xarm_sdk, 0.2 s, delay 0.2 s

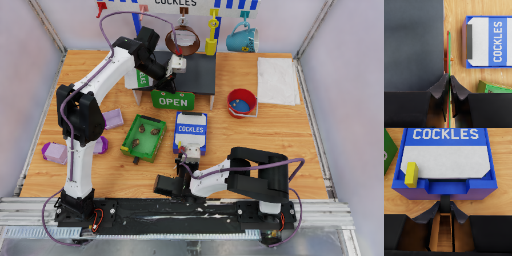R 195 -40 21, 94 -6 -34, -7 -100 0, 14. L 413 18 144, -6 -74 -67, -100 7 1, 5. Camera -112 -39 855, 46 -1 -89, 0 -100 2
right.set_servo_cartesian([194.7, -39.8, 20.9, -179.9, -70.1, -3.9])
right.set_gripper_position(140)
left.set_servo_cartesian([413.0, 17.6, 144.5, 179.0, -48.1, -93.5])
left.set_gripper_position(48)

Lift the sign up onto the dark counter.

right.set_servo_cartesian([194.7, -39.8, 20.9, -179.8, -70.1, -4.0])
right.set_gripper_position(0)
left.set_servo_cartesian([414.3, 17.6, 146.5, 179.1, -48.0, -93.1])
left.set_gripper_position(0)
